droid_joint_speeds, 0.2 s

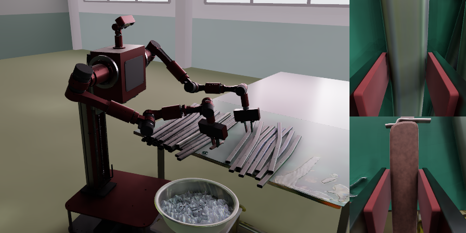R joints 151 -113 -84 -39 0 89 -53, 575 19 75, 12 33 -94, 93 -36 -1, 21. L joints -142 -102 79 -43 15 81 -87, 711 396 33, 21 -1 -98, 97 -8 21, 29. Camera 944 -1676 868, -32 88 -34, 94 34 0

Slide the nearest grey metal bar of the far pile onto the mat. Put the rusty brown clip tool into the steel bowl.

[-0.47, 0.17, 0.01, -0.90, -0.09, 0.25, 0.28, 1.00, 0.18, -0.02, -0.07, -0.43, 0.05, 0.24, 0.15, 1.00]
